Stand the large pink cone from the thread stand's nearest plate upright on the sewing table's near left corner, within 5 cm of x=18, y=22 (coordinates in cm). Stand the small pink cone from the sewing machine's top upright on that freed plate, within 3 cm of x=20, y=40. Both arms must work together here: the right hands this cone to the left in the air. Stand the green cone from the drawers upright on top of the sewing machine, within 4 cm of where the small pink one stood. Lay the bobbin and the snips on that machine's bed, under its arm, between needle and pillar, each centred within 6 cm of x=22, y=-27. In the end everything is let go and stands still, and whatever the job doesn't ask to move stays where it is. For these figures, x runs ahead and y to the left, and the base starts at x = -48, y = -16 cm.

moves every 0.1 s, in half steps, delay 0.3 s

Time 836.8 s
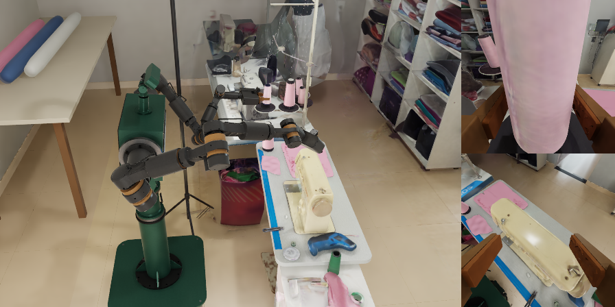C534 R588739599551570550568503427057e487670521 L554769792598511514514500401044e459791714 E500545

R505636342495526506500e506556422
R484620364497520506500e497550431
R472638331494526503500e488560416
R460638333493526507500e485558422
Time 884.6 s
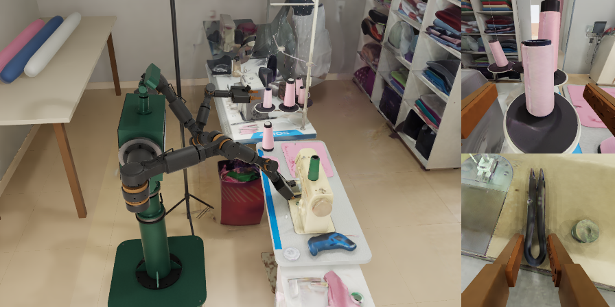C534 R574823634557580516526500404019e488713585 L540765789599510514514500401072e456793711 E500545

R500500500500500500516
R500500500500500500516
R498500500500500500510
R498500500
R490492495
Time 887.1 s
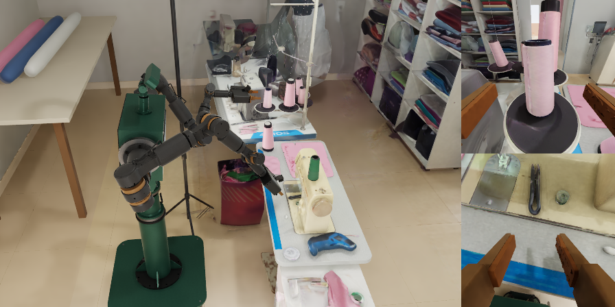C534 R558811629557581516526500403034e478692588 L540765789599510514514500401072e456793711 E500545

hold
hold
hold
hold
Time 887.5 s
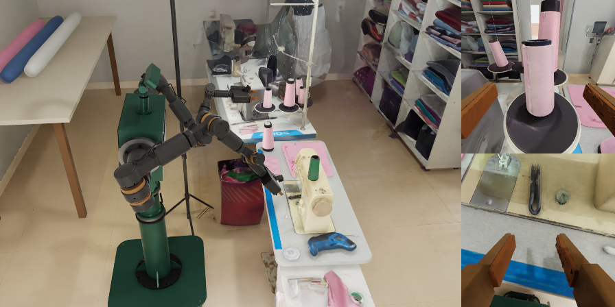C534 R558811629557581516526500403034e478692588 L540765789599510514514500401072e456793711 E500545

hold
hold
hold
hold
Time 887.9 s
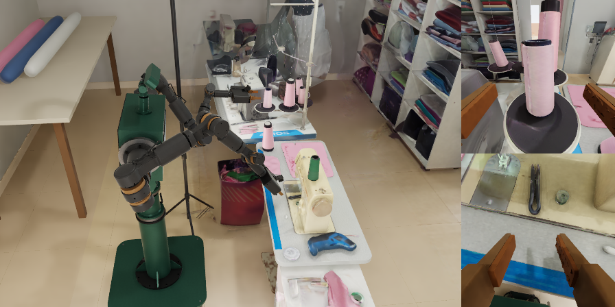C534 R558811629557581516526500403034e478692588 L540765789599510514514500401072e456793711 E500545

hold
hold
hold
hold
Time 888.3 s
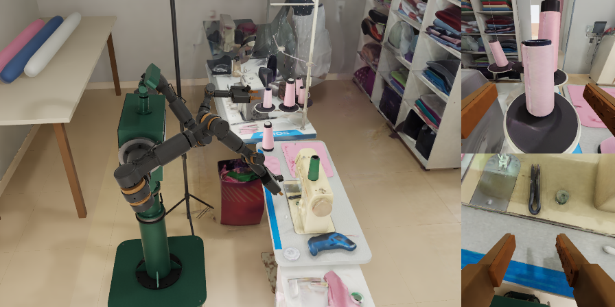C534 R558811629557581516526500403034e478692588 L540765789599510514514500401072e456793711 E500545

done
